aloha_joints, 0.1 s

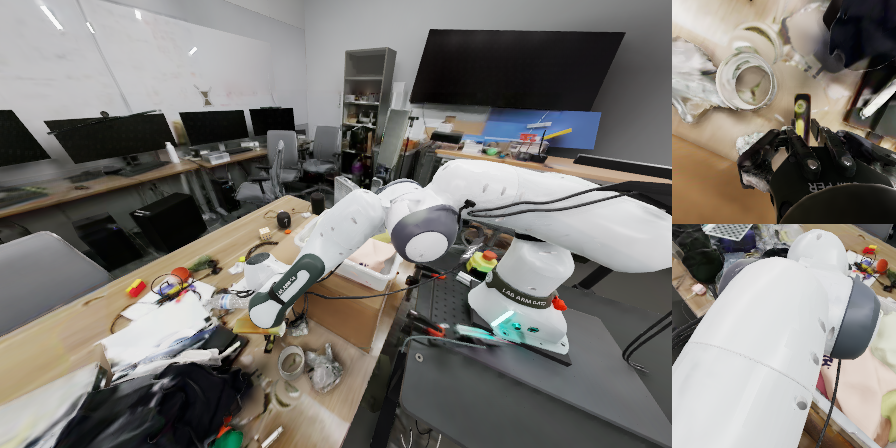R joints 26 80 0 -64 17 141 75, 620 340 51, -9 19 -98, 88 47 1, 26. Camera 272 515 789, 39 -72 -58, -87 -49 2
[0.447, 1.388, 0.007, -1.109, 0.294, 2.459, 1.307, 0.26]

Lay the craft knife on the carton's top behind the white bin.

[0.400, 1.175, 0.025, -1.268, 0.235, 2.341, 1.104, 0.00]
